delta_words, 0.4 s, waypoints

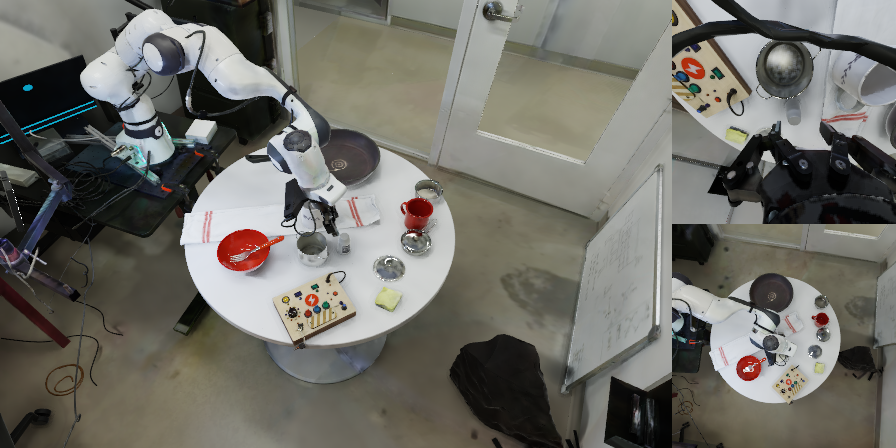R 1 943 808, 27 96 3, -3 -2 100, 68. Camera 1061, 0 76 65, 100 0 0

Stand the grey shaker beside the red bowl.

R right 7 down 5 near 1 tipnear 1 tipleft 1 open 1
